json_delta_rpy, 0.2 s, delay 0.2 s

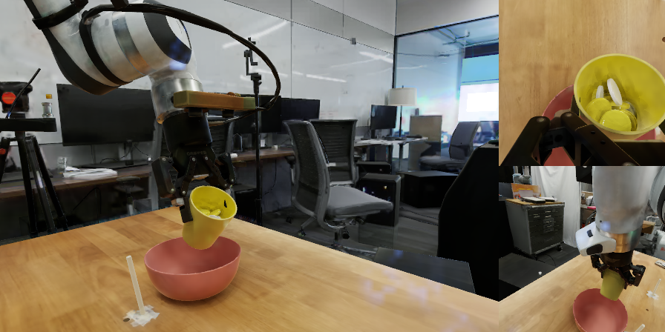R 530 68 148, 1 -37 -93, -100 -9 2, 72. Camera 270 -352 296, 63 76 -14, 77 -64 -2

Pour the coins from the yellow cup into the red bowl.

{"arm": {"position": {"x": -1.8, "y": 18.9, "z": -1.1}, "rotation": {"roll": 2.6, "pitch": 0.2, "yaw": 0.1}, "grip": 0.37}}
